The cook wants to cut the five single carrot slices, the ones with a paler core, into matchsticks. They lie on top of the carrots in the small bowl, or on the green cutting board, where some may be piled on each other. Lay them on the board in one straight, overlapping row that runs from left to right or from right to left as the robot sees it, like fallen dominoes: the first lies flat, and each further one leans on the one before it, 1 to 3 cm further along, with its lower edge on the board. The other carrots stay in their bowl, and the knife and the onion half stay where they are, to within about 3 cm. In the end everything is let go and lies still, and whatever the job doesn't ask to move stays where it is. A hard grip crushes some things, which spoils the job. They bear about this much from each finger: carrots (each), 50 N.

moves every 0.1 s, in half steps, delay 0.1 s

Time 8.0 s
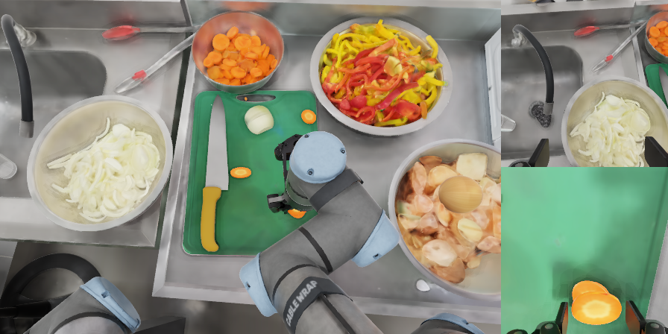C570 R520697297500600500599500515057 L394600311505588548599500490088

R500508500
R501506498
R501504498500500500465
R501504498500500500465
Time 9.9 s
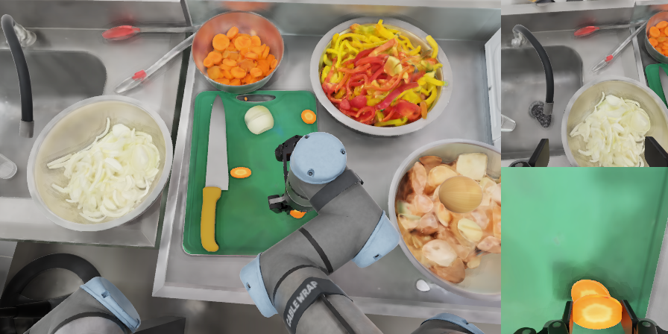C570 R520696296500600499599500515047 L394600311505588548599500490088

R499460502
R499472502
R499482502
R499490502
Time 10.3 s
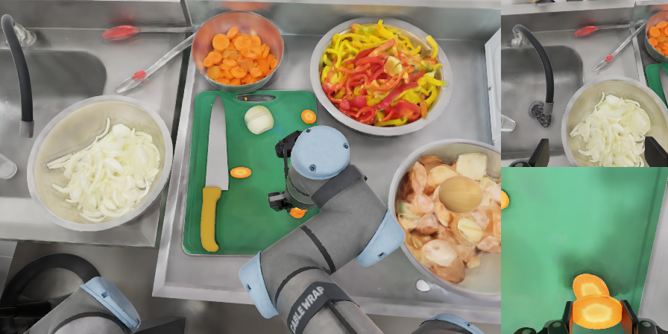C570 R520692296500600500599500515047 L394600311505588548599500490088

R499494502
R499496502
hold
hold
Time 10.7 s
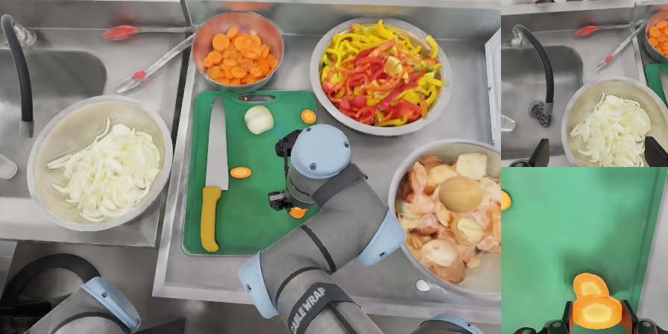C570 R520691296500600500599500515047 L394600311505588548599500490088

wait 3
R497500501
R496500502500494500490
R491500506501486503490
R485500511501476506490
R480502515500466507490
R474502521499458512490
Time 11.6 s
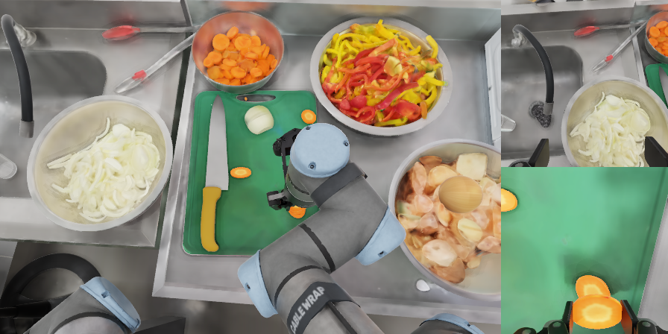C570 R519691297499600500598501521047 L394600311505588548599500490088

R469500525501450513490
R464500528501442516490
R460500533503434517490
R458500537505428518490
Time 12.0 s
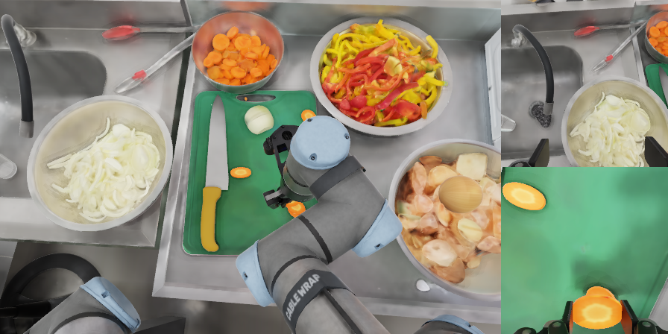C570 R515691301493600500591506542047 L394600311505588548599500490088

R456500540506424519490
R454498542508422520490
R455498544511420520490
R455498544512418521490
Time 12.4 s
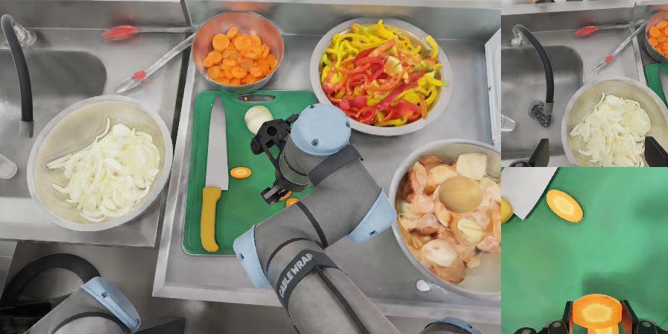C570 R510690305486599499572511568047 L394600311505588548599500490088

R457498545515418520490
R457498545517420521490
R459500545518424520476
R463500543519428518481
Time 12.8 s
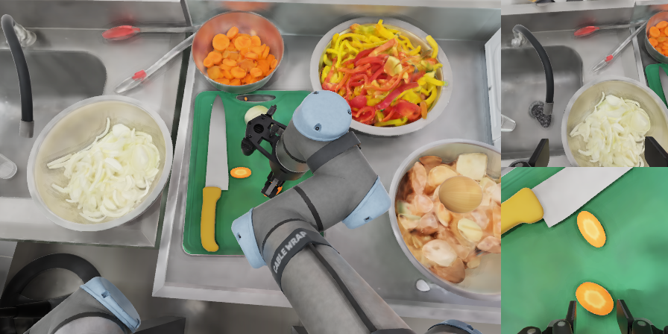C570 R504690311478597499544511589037 L394600311505588548599500490088

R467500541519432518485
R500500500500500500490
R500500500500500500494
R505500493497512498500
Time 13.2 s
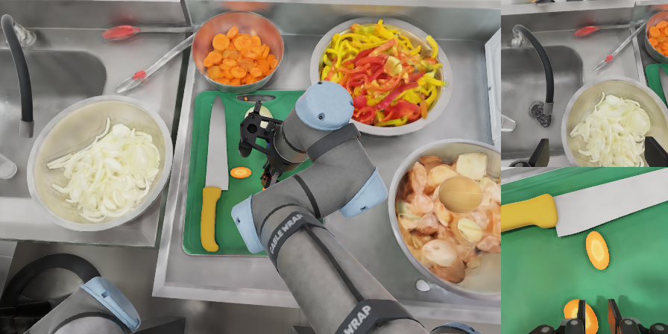C570 R502690314473596500527508596020 L394600311505588548599500490088

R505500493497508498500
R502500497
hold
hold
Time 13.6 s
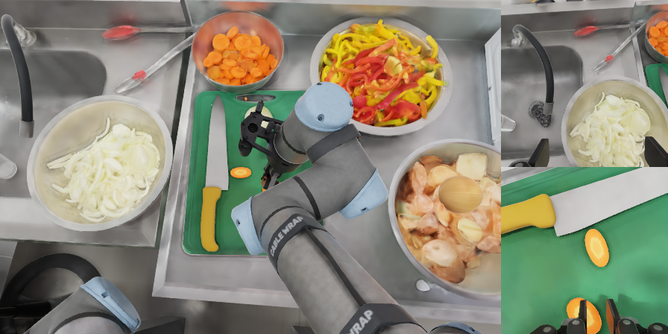C570 R502690314474597500530509595022 L394600311505588548599500490088

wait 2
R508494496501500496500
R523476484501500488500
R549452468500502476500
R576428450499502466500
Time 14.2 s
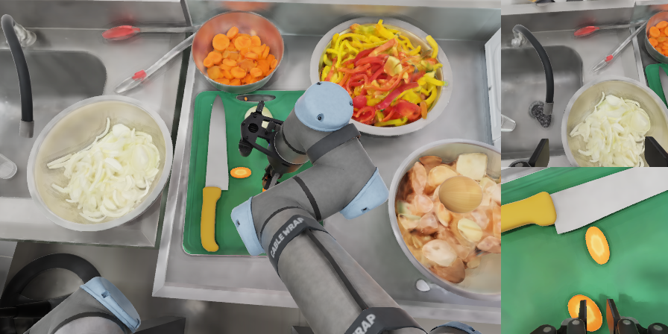C570 R504688313477597500531508595022 L394600311505588548599500490088

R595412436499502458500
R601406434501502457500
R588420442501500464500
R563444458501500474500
